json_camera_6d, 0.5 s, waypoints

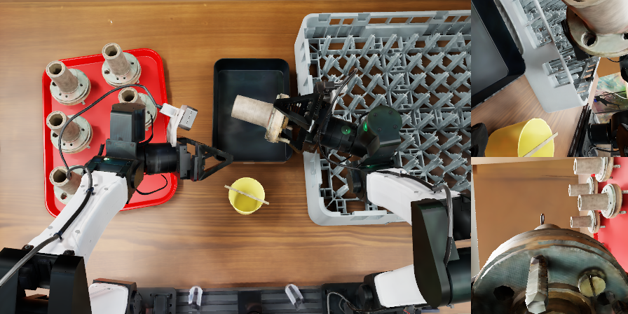R 81 -78 753, -94 -31 11, 0 33 94, 93. L -36 -4 779, 92 -5 39, 39 16 -91, 92. Camera 909, 0 -30 -95
{"right": {"position": [0.081, -0.078, 0.753], "rotation": [0.330, -0.892, 0.309, 0.003, 0.328, 0.945], "gripper": 0.093}, "left": {"position": [-0.036, -0.004, 0.779], "rotation": [0.013, -0.986, -0.168, 0.392, 0.159, -0.906], "gripper": 0.092}}

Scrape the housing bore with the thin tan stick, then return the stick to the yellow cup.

{"right": {"position": [0.081, -0.078, 0.753], "rotation": [0.329, -0.892, 0.309, 0.003, 0.328, 0.945], "gripper": 0.052}, "left": {"position": [-0.041, -0.005, 0.770], "rotation": [0.335, -0.787, -0.518, 0.364, 0.615, -0.700], "gripper": 0.026}}
